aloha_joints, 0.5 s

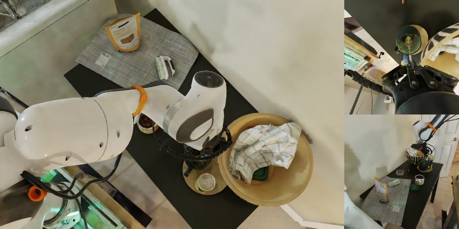R joints -31 7 4 -127 -28 125 122, 420 -295 180, -27 -29 -92, 76 -65 -2, 11. Camera 242 -311 1104, 23 20 -95, 64 -77 0
[-0.534, 0.130, 0.075, -2.222, -0.497, 2.179, 2.130, 0.12]

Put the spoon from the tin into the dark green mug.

[-0.537, 0.149, 0.077, -2.257, -0.508, 2.257, 2.151, 0.00]
